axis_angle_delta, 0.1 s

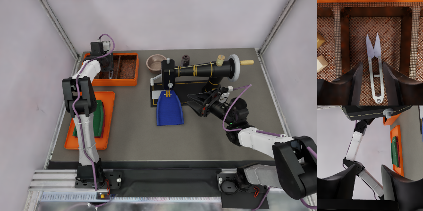R 303 -92 192, 68 73 -8, -13 0 -99, 44. L 615 348 33, 69 2 -72, 3 -100 0, 35. Camera -100 10 858, 49 4 -87, 2 -100 -4

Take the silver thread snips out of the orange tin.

right position: 0.0 0.0 0.0; gripper: 4.4
left position: 0.0 0.0 -0.2; rotation: 0.39 0.16 0.91 0.1; gripper: 3.3
